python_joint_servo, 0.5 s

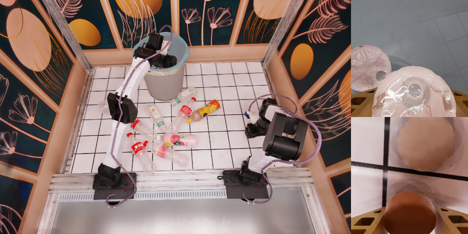R joints -20 89 44 -45 -1 -32, 213 -391 18, 0 0 -100, 17 -99 0, 39. L joints -23 144 152 -57 9 -8, 566 39 202, 55 -39 -74, -38 -90 20, 55. Camera -188 -1 952, 49 1 -87, -2 -100 -3
right.servo_j([-0.357, 1.554, 0.762, -0.779, -0.011, -0.552])
right.gripper.move(0.039)
left.servo_j([-0.393, 2.510, 2.660, -0.990, 0.151, -0.145])
left.gripper.move(0.055)

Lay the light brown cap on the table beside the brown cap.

right.servo_j([-0.358, 1.554, 0.762, -0.783, -0.011, -0.552])
right.gripper.move(0.065)
left.servo_j([-0.393, 2.513, 2.667, -0.994, 0.150, -0.147])
left.gripper.move(0.074)
